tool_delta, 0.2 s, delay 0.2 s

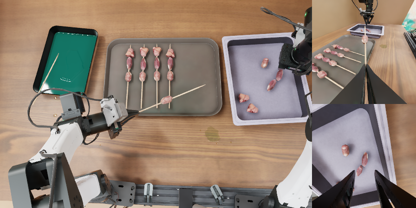R 393 800 369, 2 100 7, 96 0 -29, 43. L -97 777 215, 88 34 33, 36 -1 -93, 3. Camera 880, -4 95 30, 100 4 0

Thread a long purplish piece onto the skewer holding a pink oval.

R504500503500498504494 L500500500500500500497
